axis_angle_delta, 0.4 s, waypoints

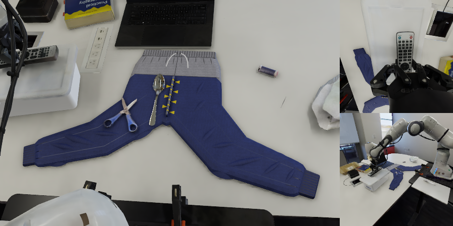R 615 402 155, 0 -2 -100, 99 10 -1, 49. Camera 4 -199 850, 51 16 -85, 9 -99 -13

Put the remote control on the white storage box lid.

position: 0.5 0.8 -0.5; rotation: 0.95 -0.11 -0.29 1.6; gripper: 1.0
